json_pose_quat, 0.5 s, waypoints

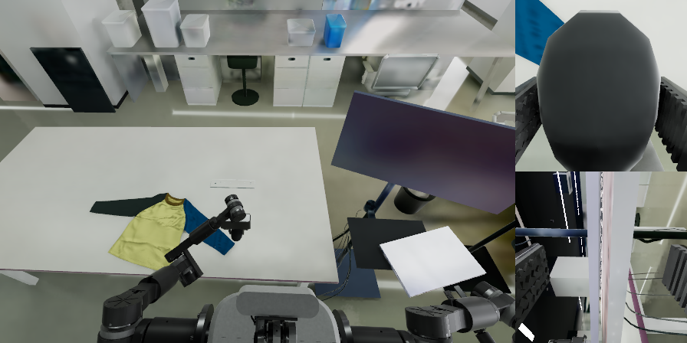R 264 -804 144, 96 27 0, 0 -1 -100, 68. L 496 168 185, 0 0 -100, 1 -100 0, 60. Camera -71 23 1336, 64 4 -77, 4 -100 -1
{"right": {"position": [0.264, -0.804, 0.144], "rotation": [0.560, -0.566, 0.425, -0.430], "gripper": 0.068}, "left": {"position": [0.496, 0.168, 0.185], "rotation": [0.001, -1.000, -0.003, 0.002], "gripper": 0.060}}

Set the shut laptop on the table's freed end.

{"right": {"position": [0.326, -0.787, 0.144], "rotation": [0.561, -0.564, 0.426, -0.431]}, "left": {"position": [0.496, 0.165, 0.185], "rotation": [0.000, -1.000, 0.000, 0.000], "gripper": 0.054}}
